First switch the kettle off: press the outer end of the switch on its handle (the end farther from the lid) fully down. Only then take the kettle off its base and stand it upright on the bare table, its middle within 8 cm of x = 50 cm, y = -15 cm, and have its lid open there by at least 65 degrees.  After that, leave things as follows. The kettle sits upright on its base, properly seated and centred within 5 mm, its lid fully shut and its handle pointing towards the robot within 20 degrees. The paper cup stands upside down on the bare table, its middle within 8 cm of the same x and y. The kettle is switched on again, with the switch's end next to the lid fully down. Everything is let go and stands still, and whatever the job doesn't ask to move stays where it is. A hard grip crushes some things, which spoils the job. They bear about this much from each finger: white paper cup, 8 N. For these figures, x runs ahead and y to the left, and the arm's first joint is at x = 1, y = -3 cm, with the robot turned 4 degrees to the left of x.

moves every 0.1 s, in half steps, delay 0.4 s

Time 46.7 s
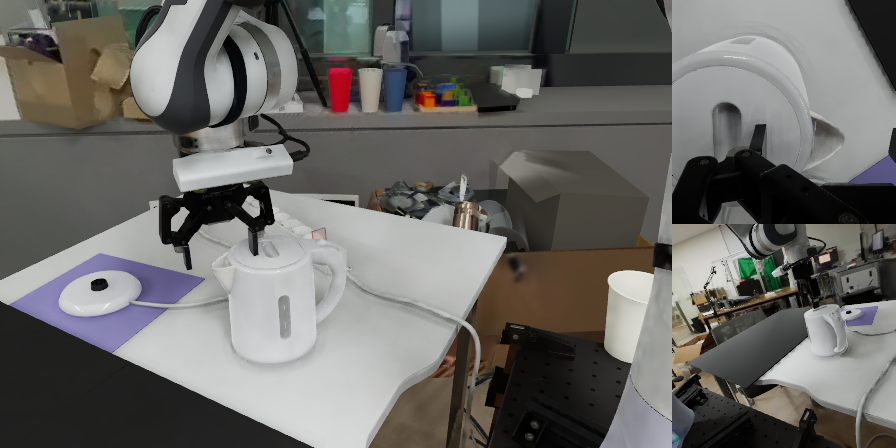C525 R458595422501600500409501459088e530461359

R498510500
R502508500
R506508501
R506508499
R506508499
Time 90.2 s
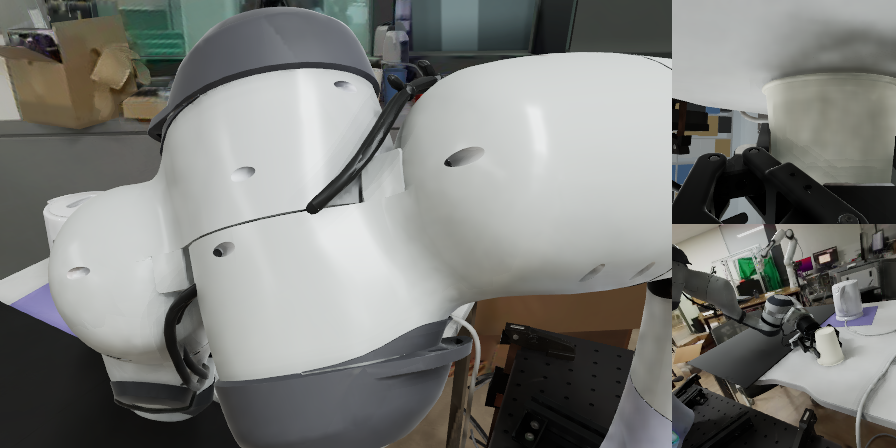C525 R495625431578543545450500587082e493529315

R478468484e500466498
R467442478e504454490
R459422468
R458396462
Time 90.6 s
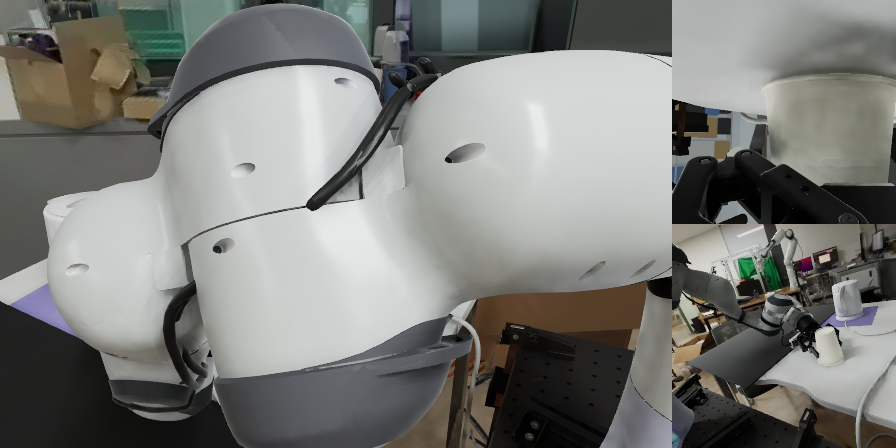C525 R494625431578544545450500587088e493529315

R456376462
R458364460
R460362461
R475402467
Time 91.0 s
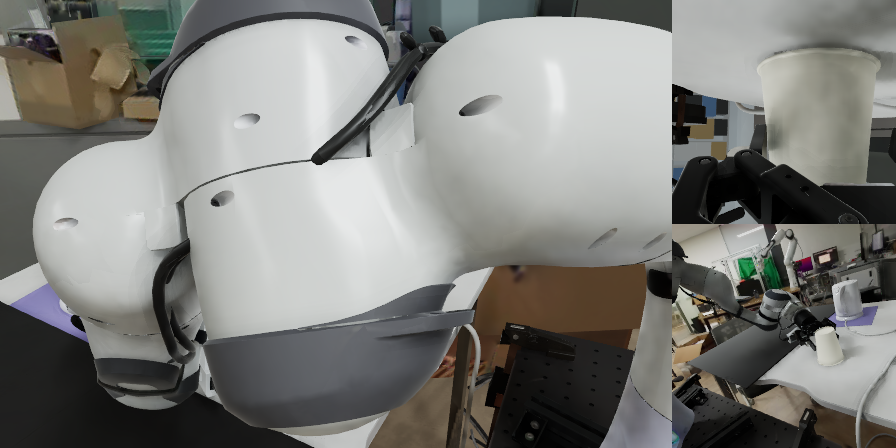C525 R489618430577545546449499586088e493523314

R488442474497500495500
R499476482497500493500
R506490487497500491500
R508492489499500492500
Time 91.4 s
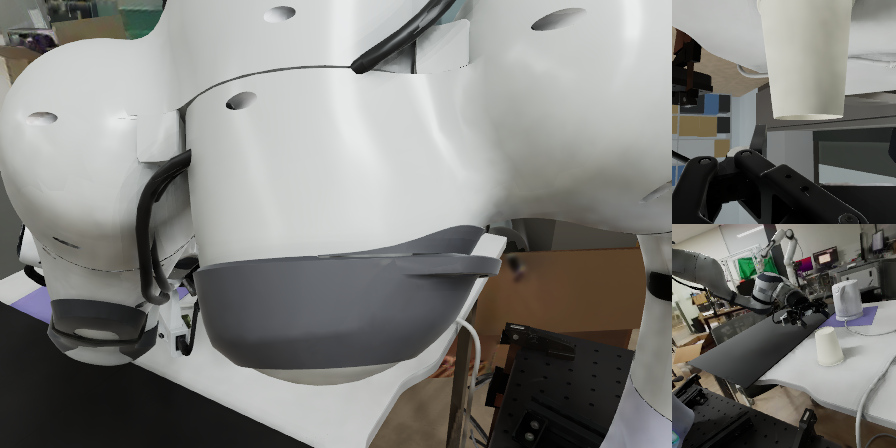C525 R482600426577545546450497587088e495514311

R506492491499498492500
R501494492499498494500
R501494494
R500496500
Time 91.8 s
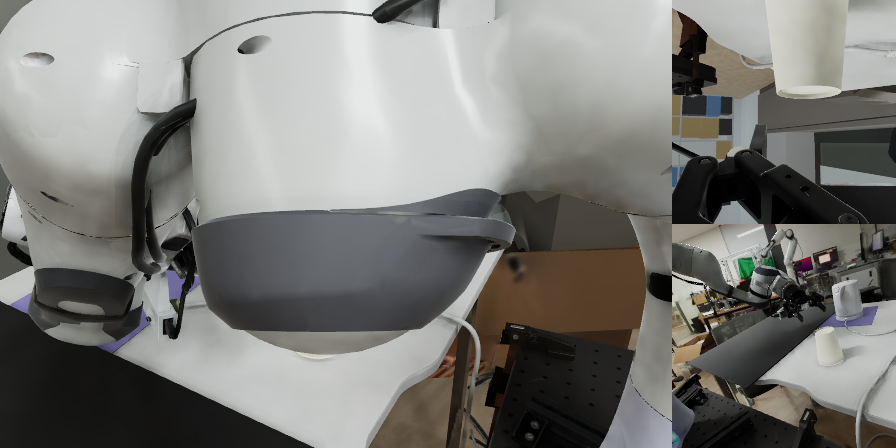C525 R481595425577546545451498587088e496510310

R499496504
R501498506
hold
hold
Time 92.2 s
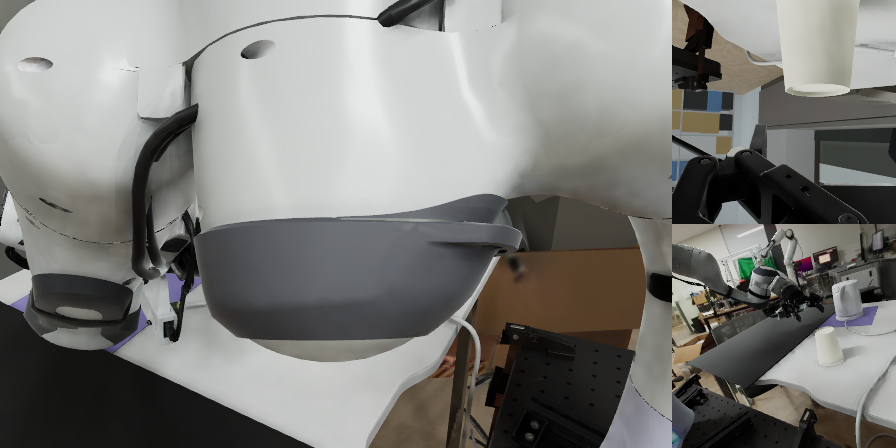C525 R482595423578544544450501587088e497511310

R496502497
R496504497
R496504497
R496504497
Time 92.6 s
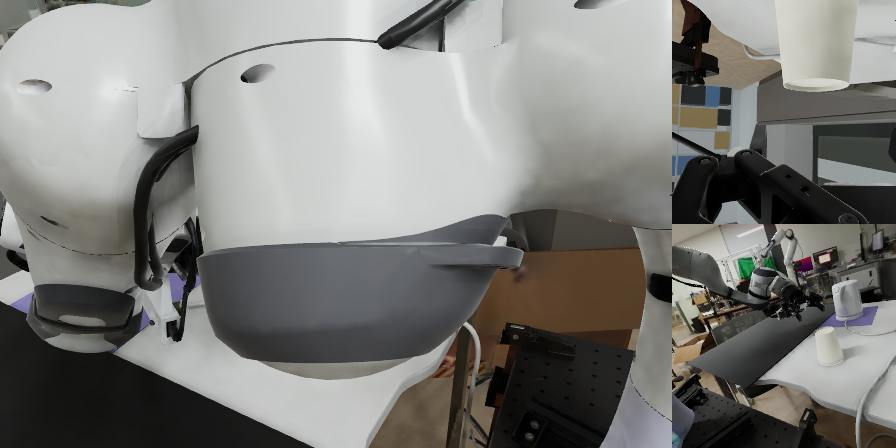C525 R482594424578543545450500586088e497512309

R496504497
R496502497
hold
hold
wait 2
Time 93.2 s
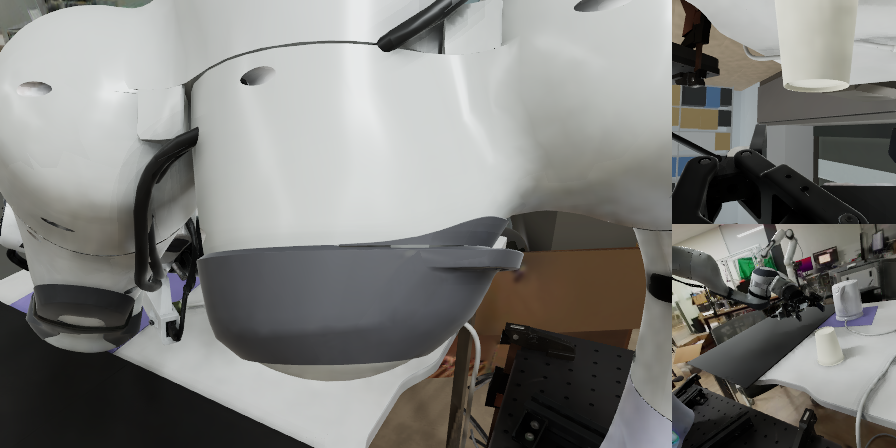C525 R482594424578543545450500587088e497512309

hold
hold
hold
hold
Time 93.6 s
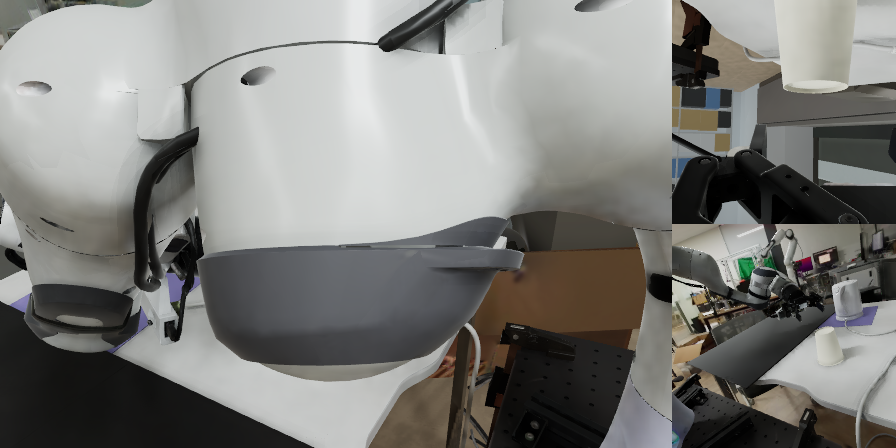C525 R481595423578543545450500587088e497512309

done
